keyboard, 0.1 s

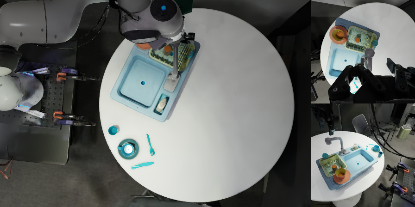R 81 1181 316, 18 98 0, 97 -18 -14, 60. Camera 1516, 0 100 7, 100 0 0

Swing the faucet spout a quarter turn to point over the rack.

-
